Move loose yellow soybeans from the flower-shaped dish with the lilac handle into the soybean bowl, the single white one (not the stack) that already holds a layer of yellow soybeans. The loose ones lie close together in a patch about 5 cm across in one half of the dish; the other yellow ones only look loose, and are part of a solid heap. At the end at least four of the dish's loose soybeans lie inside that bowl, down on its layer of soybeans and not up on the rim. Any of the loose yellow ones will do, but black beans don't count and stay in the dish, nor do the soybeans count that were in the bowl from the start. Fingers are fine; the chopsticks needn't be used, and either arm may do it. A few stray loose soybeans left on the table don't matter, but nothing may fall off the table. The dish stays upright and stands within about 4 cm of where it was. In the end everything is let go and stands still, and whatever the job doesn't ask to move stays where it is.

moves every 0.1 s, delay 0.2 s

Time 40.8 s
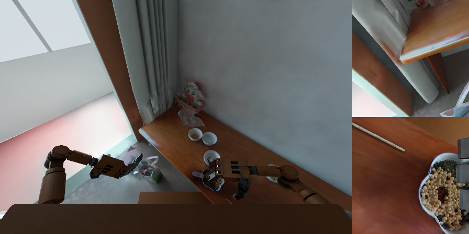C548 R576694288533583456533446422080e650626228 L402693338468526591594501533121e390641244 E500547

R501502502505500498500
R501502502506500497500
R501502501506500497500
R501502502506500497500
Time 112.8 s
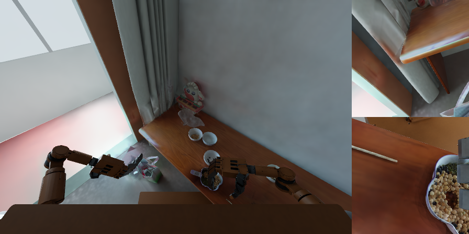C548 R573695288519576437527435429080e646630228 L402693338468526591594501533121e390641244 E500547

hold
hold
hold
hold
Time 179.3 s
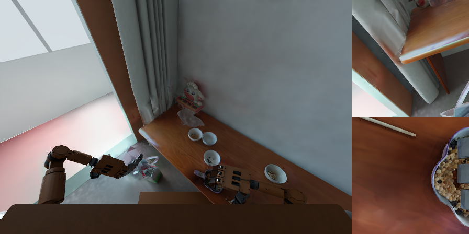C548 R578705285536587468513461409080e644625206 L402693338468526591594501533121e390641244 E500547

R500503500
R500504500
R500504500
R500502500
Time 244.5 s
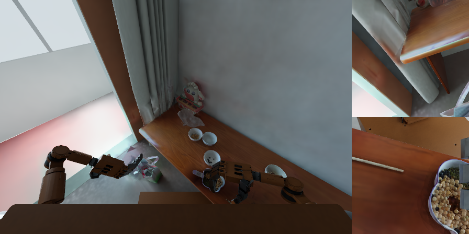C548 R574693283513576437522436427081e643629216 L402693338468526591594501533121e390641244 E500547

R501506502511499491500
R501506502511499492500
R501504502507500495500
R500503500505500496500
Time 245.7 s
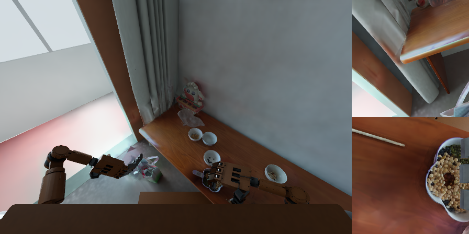C548 R574697285535587466510460409081e643625204 L402693338468526591594501533121e390641244 E500547

R500502500
R500502500
R500503500
R501503500
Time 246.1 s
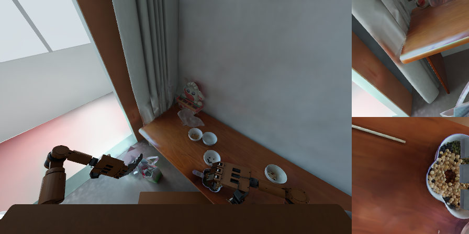C548 R575698286536587466509461408081e643624204 L402693338468526591594501533121e390641244 E500547

R501502499
R500502499
R500503500
R500502500
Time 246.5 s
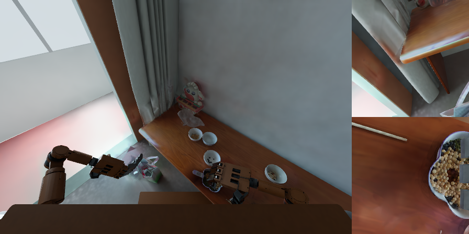C548 R575699286536587466509461408081e642625204 L402693338468526591594501533121e390641244 E500547

hold
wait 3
R502501499500499500500
R504502499500497500500
R505503498500497500500
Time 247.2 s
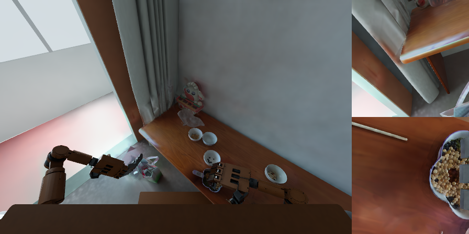C548 R575700286536587466509461408081e642625204 L402693338468526591594501533121e390641244 E500547

R503501499
R501502499
R501504500
R501504500
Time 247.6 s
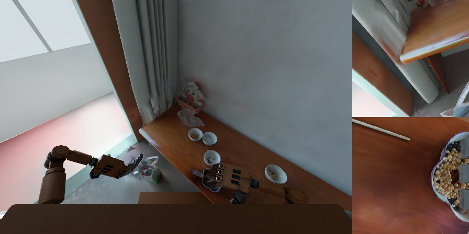C548 R577700285537587467512461409081e643625204 L402693338468526591594501533121e390641244 E500547

R501502499
R500502499
R500502500
R500503500
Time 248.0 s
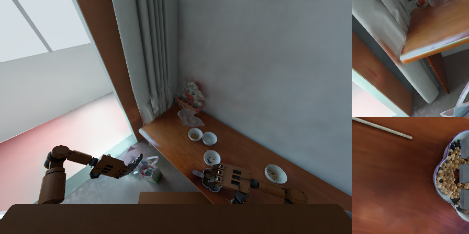C548 R577702285537587468511461409081e642625204 L402693338468526591594501533121e390641244 E500547

R500503500
R500503500
R501502500
R500502500
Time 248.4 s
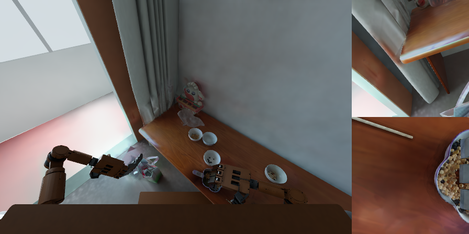C548 R577703285537587467511461409081e642625205 L402693338468526591594501533121e390641244 E500547

R500503500
R500503500
R500503500
R500503500
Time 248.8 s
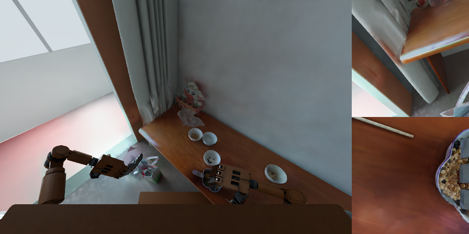C548 R578704285537587467511461409081e641626205 L402693338468526591594501533121e390641244 E500547

hold
hold
hold
hold
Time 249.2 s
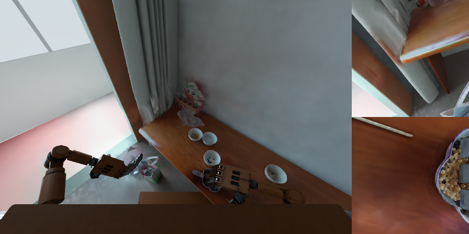C548 R577705285537587467511461409081e641626205 L402693338468526591594501533121e390641244 E500547

hold
R500501500
R500503500
R500503500
R500503500
R500503500
R500503500
R500503500
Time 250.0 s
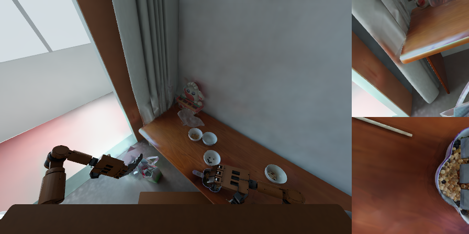C548 R577705285536587467512461409081e641626205 L402693338468526591594501533121e390641244 E500547

R500503500
R500503500
R501503499
R501502499
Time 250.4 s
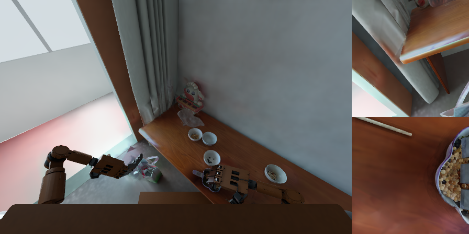C548 R577706285536587467512461409081e640627205 L402693338468526591594501533121e390641244 E500547

hold
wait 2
R498502501
R495502503
R494503503500500500495
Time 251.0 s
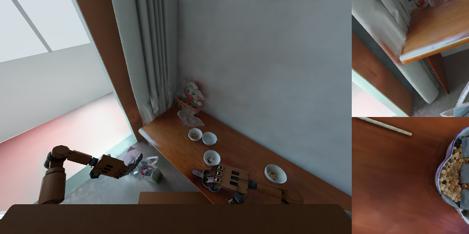C548 R577707285536588468512461409080e640627205 L402693338468526591594501533121e390641244 E500547

R494503503500500500495
R494503503500500500496
R494503503
R494504503500500500495
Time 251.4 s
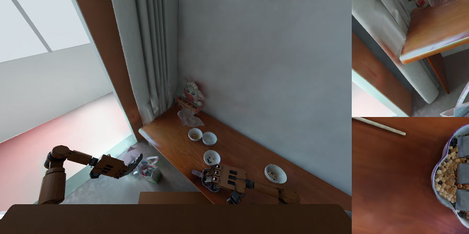C548 R574708287536588467512461409073e638628207 L402693338468526591594501533121e390641244 E500547

R495504503
R495504503500500500495
R495504503
R495505503
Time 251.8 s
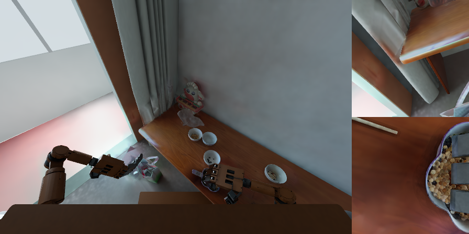C548 R571709288535588467512461409063e636630208 L402693338468526591594501533121e390641244 E500547

R495505503
R495505503500500499491
R495505502500500499491
R498504501
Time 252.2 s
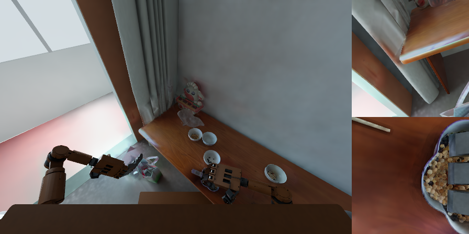C548 R569710289535588467512461409056e635631209 L402693337468526591594501533121e390641244 E500547

R500502499
hold
hold
hold
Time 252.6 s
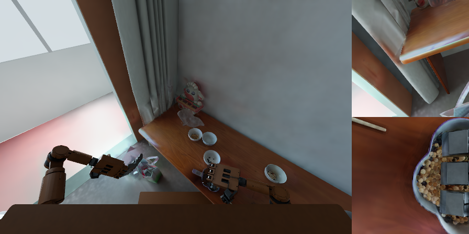C548 R568711289536588467512461409050e634632210 L402693338468526591594501533121e390641244 E500547

R501499500500500498500
R500496500499500496500
R499492501
R501489501
R501488500
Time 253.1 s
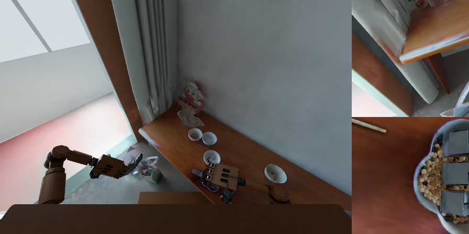C548 R568709289539586467511460409052e635631210 L402693337468526591594501533121e390641244 E500547

R500489500
R499486501
R498482502
R492480505
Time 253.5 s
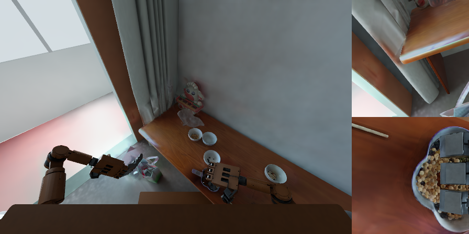C548 R567705289539586467511460409052e637630210 L402693338468526591594501533121e390641244 E500547

R485480508
R486481509
R489484507
R495492503
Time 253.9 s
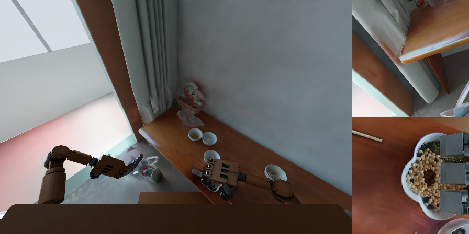C548 R563696292539586466510460409052e639630213 L402693337468526591594501533121e390641244 E500547

R499498501
hold
hold
R498498506499501501500
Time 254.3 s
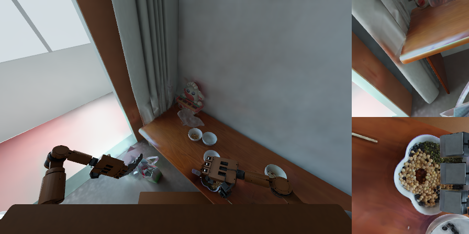C548 R561694293539586467510460409052e639631214 L402693338468526591594501533121e390641244 E500547

R495497511
R494497513500502501500
R494496513500503501500
R495496513499502501500
R495497513499502501500
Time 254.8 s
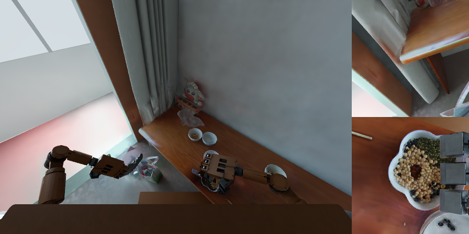C548 R560693296537586465509459409052e637632217 L402693338468526591594501533121e390641244 E500547

R495497513
R494496513500502501500
R494496513500503501500
R494497513499503501500
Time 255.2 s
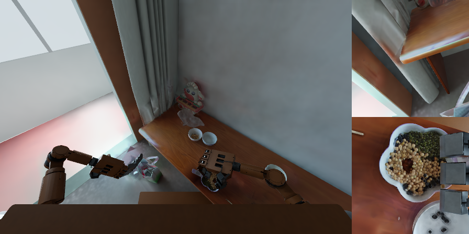C548 R557691302535586463506458409052e635634222 L402693338468526591594501533121e390641244 E500547

R495497514499502501500
R495496514500502501500
R494496513500502501500
R494497512500502501500
